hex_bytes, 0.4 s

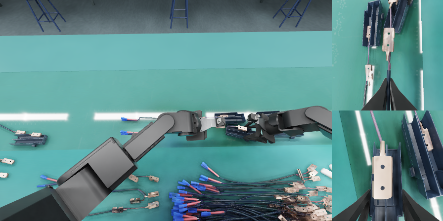R 339 591 232, -48 87 12, 23 -1 97, 45. L 143 544 236, 54 80 27, 6 28 -96, 4. Base. Camera 618, 0 87 50, 100 0 0

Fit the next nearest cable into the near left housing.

7E880F7F37F47F88079B682080C82781E83982CFFF800800800
